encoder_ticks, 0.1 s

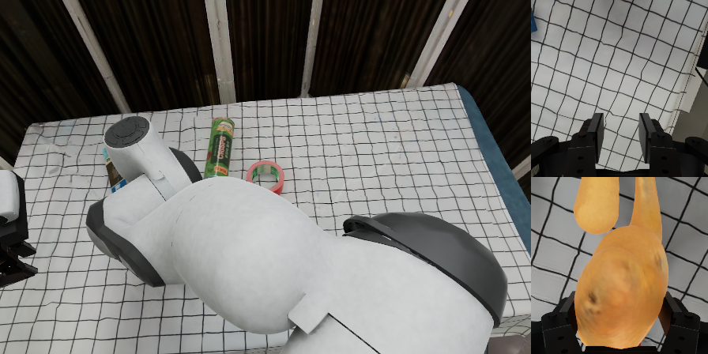R joints 63 31 -20 -106 14 134 150, 454 202 108, -1 0 -100, -36 93 0, 57. L joints 45 -41 -18 -152 -13 112 62, 309 387 312, 0 0 -100, -95 -31 0, 28. Camera 120 20 851, 50 -4 -87, -8 -100 0
2767,2402,1823,843,2211,3573,3754,57,2558,1577,1839,319,1898,3317,2758,28

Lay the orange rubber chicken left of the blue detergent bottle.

2815,2390,1793,807,2232,3596,3756,18,2558,1577,1839,319,1898,3317,2758,28
